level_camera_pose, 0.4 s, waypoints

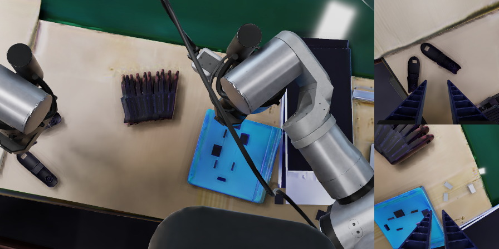R 92 1052 254, -14 98 10, 61 1 80, 20. L -277 1052 200, -10 99 2, 54 4 84, 39. Camera 1117, 0 98 20, 100 0 0
R523763314486598510561501580020 L431763300490599502554504584039

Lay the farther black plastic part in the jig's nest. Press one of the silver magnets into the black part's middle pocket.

R523763313486598510560501580019 L426765303486599497501504600038
